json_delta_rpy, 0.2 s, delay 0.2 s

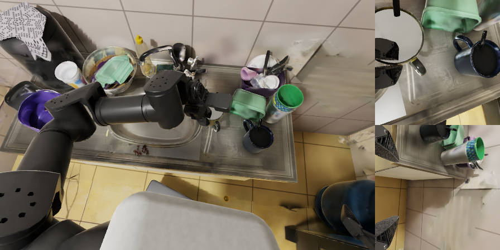R 375 -453 180, 75 30 -59, 38 -92 2, 92. L 453 73 110, 12 -36 -93, -99 -10 -9, 5. Camera 159 22 823, 32 15 -93, 44 -90 0

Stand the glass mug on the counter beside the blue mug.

{"left": {"position": {"x": 0.2, "y": -20.2, "z": -16.2}, "rotation": {"roll": -0.1, "pitch": 0.2, "yaw": -0.1}, "grip": 0.00}}
